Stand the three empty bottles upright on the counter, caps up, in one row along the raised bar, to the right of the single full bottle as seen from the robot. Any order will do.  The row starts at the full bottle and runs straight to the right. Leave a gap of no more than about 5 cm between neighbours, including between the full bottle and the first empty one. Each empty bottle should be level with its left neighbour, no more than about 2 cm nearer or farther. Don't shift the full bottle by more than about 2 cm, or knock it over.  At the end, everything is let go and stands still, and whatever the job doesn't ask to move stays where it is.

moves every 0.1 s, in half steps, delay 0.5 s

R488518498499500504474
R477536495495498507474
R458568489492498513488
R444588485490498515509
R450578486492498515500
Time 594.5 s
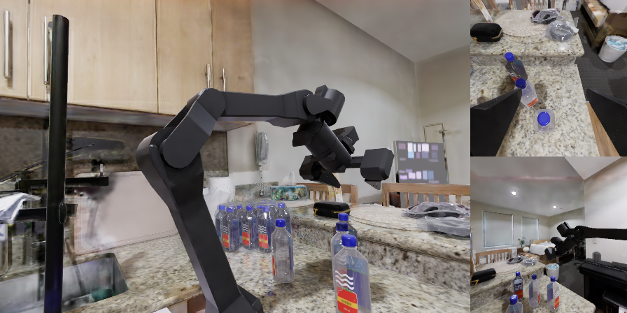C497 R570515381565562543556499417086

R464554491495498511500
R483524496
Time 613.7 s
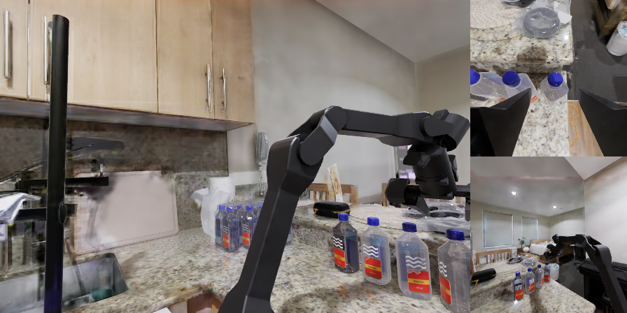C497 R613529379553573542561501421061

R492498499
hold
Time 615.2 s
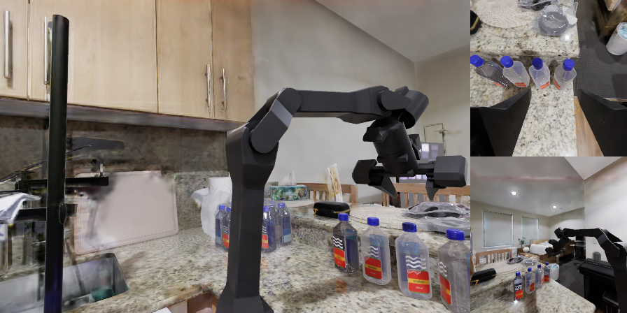C497 R598521378553573542562501421061

done
